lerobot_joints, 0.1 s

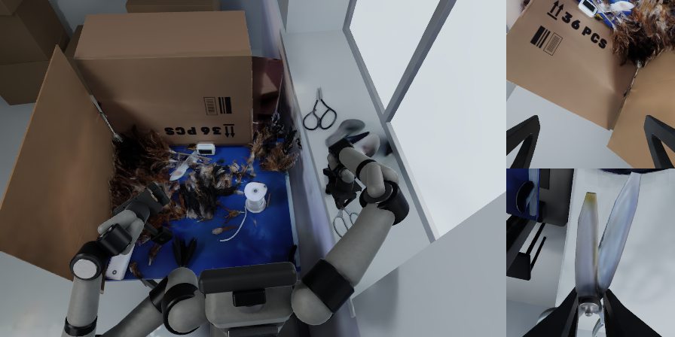R joints -99 44 -113 -73 93 72 -25, 314 -345 276, -31 -2 -95, 24 -97 -6, 20. L joints 46 69 127 -141 27 -38 -85, 280 255 529, 79 -2 -61, -31 85 -43, 89. Camera -136 -5 1282, 53 -4 -85, -9 -100 -1
{"right_j1.pos": -98.7, "right_j2.pos": 44.2, "right_j3.pos": -113.1, "right_j4.pos": -72.9, "right_j5.pos": 92.7, "right_j6.pos": 72.4, "right_j7.pos": -24.7, "right_grip.pos": 22, "left_j1.pos": 46.2, "left_j2.pos": 69.1, "left_j3.pos": 126.9, "left_j4.pos": -141.2, "left_j5.pos": 27.1, "left_j6.pos": -38.3, "left_j7.pos": -85.1, "left_grip.pos": 99}

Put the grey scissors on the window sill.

{"right_j1.pos": -96.5, "right_j2.pos": 47.8, "right_j3.pos": -113.4, "right_j4.pos": -65.0, "right_j5.pos": 79.4, "right_j6.pos": 71.6, "right_j7.pos": -39.4, "right_grip.pos": 0, "left_j1.pos": 46.2, "left_j2.pos": 69.1, "left_j3.pos": 126.9, "left_j4.pos": -141.2, "left_j5.pos": 27.1, "left_j6.pos": -38.3, "left_j7.pos": -85.1, "left_grip.pos": 99}
